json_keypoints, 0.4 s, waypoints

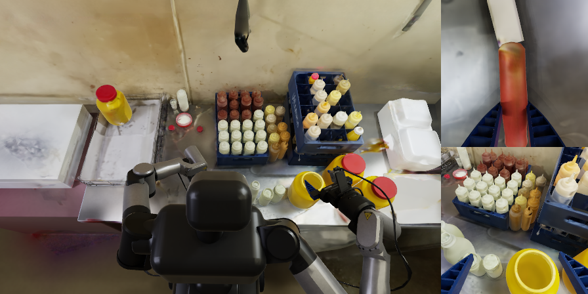R 243 -421 401, 76 29 -59, 38 -92 3, 102. L 344 82 21, -10 1 -99, 12 99 0, 27. Camera -106 -34 1343, 46 0 -89, 0 -100 0
{"right": {"points": [152.6, -455.9, 471.6, 220.3, -364.8, 399.1, 266.6, -477.8, 403.4]}, "left": {"points": [356.9, 80.5, 140.8, 347.3, 105.4, 21.5, 341.5, 59.0, 21.5]}}

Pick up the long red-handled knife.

{"left": {"points": [347.6, 117.5, 170.8, 332.7, 123.3, 51.4, 338.8, 104.3, 51.4]}}
